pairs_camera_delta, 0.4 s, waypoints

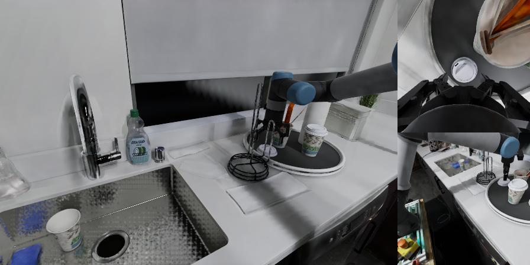R 318 40 875, -4 91 41, 95 15 -26, 85. Camera 459, 4 -91 -41

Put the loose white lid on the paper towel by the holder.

position x=-1 y=+31 z=+13 rotation rx=+0.1 ry=-0.3 rz=-0.2
